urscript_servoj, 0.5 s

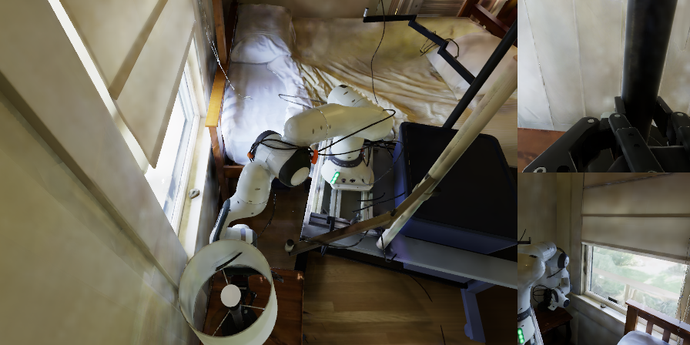R joints 47 83 6 -82 116 116 12, 257 635 -136, -27 93 -24, 96 28 -1, 32. Camera 130 804 991, 17 -60 -78, -96 -27 0
servoj([0.8122, 1.4476, 0.0978, -1.4348, 2.0291, 2.0294, 0.2121])
rq_move(163)

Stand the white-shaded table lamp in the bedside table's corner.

servoj([0.6925, 1.3539, 0.0053, -1.6551, 1.9379, 1.8814, 0.1313])
rq_move(255)
